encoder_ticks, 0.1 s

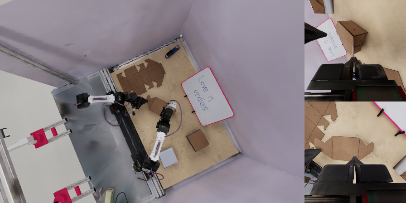R joints 43 111 98 -38 -1 5, 354 38 157, 43 44 -79, 64 -76 -7, 0. L joints -19 46 18 -10 24 102, 248 175 104, 53 -62 -58, -45 37 -81, 4. Camera 236 43 1490, 4 8 -100, 89 -45 0
2542,3313,3161,1615,2039,2100,0,1827,2570,2249,1930,2316,3214,4

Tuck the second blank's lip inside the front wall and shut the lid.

2560,3308,3081,1728,2096,2106,0,1871,2569,2251,1962,2374,3191,11
